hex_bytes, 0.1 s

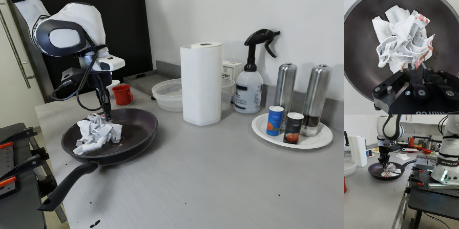R -246 300 626, -1 100 -1, -41 1 91, 15. Camera 384, -4 44 90, 100 8 0

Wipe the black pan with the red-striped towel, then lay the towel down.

814855815800800800FFC
